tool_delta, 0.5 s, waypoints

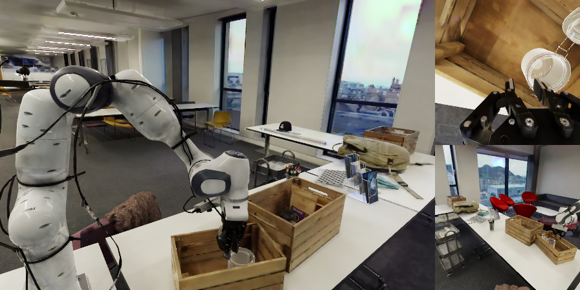R 61 557 699, 0 100 -1, 65 1 76, 39. Camera 705, 1 26 97, 100 -3 0

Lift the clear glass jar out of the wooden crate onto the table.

R493497514500501511501
